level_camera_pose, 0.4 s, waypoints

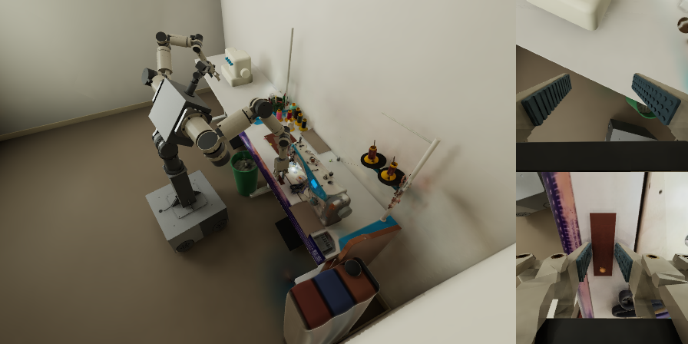R 143 1239 1002, 0 100 0, 93 0 36, 31. L -345 1046 1887, 27 91 33, 77 0 -64, 76. Base. Head -46 47. Camera 1254, 0 76 65, 100 0 0
R536810500500600500593500536031 L414761722527591533577500436076 B500500500 E500500

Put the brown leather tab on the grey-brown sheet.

R536809500500600500593500536025
